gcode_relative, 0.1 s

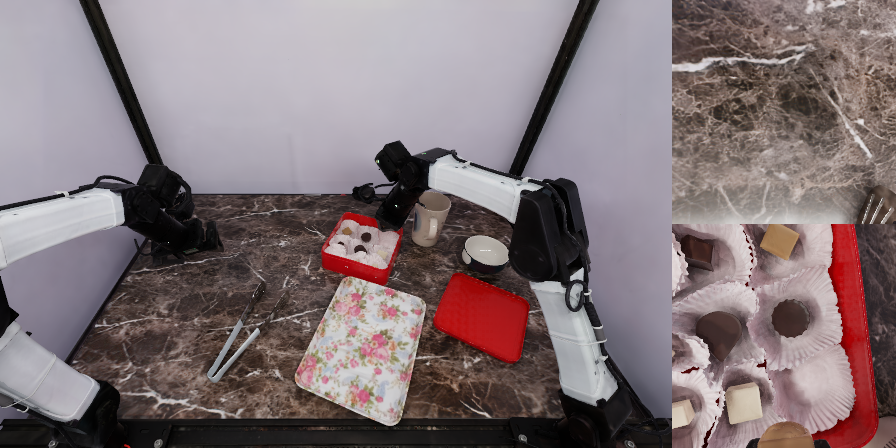R 460 -117 115, 36 18 -92, 82 -52 22, 24. L 347 322 123, 39 -19 -90, 13 -96 26, 95. Camera -171 11 658, 76 0 -65, 0 -100 0

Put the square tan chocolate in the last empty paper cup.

T1 G91 G1 X6.4 Y-2.9 Z-13.3 A-0.3 B0.3 C-0.3 S12.7
